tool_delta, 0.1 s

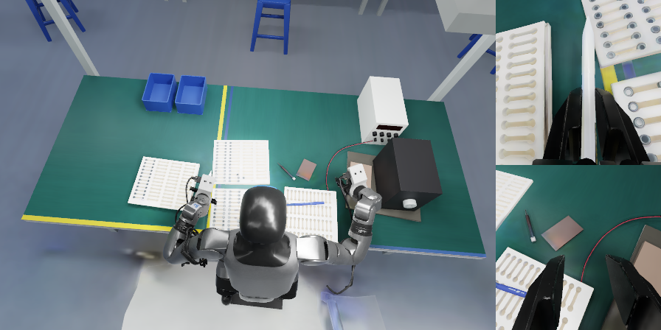R 363 993 460, -29 58 76, 93 0 36, 36. L -143 1112 463, 1 70 71, 95 21 -22, 10. Camera 1165, 2 89 46, 100 -2 0

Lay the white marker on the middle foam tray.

R500500500500500500501 L530568483472513521490
